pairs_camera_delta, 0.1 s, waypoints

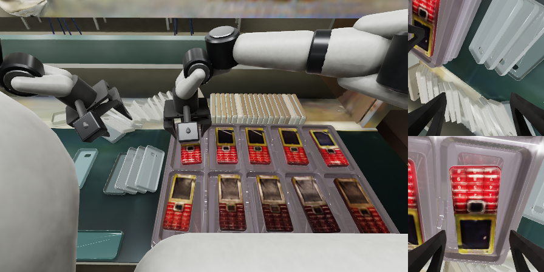R -41 -5 537, 0 70 72, -99 8 -7, 66. L -209 -28 484, 37 49 79, -81 59 2, 65. Base. Camera 500, 0 -70 -72

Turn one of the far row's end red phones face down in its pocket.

R: position x=+2 y=+19 z=+16 rotation rx=-0.1 ry=-0.6 rz=-0.2 grip=+1 | L: position x=+0 y=+0 z=+0 rotation rx=+0.1 ry=+0.3 rz=+0.8 grip=+1
